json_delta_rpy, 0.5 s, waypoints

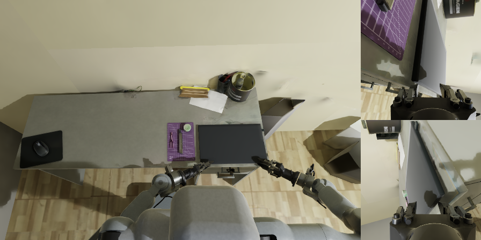R 346 -390 36, 51 79 -33, -31 -19 -93, 48. L 336 -132 33, 44 -84 -31, 15 -27 95, 46. Camera 47 17 1242, 41 1 -91, 1 -100 -1

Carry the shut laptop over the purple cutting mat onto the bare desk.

{"right": {"position": {"x": -23.3, "y": 1.0, "z": -6.4}, "rotation": {"roll": -0.2, "pitch": -0.3, "yaw": -0.2}, "grip": 0.51}, "left": {"position": {"x": -21.2, "y": 4.2, "z": -3.5}, "rotation": {"roll": 0.1, "pitch": -0.3, "yaw": 0.7}}}
